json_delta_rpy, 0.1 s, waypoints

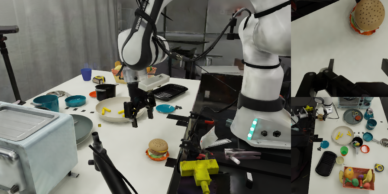R 378 50 86, -20 9 -98, 35 94 1, 88. Camera 118 756 503, 31 -87 -38, -94 -34 0

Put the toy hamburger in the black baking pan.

{"arm": {"position": {"x": -38.4, "y": 31.2, "z": 3.9}, "rotation": {"roll": -0.5, "pitch": -1.6, "yaw": -1.3}}}
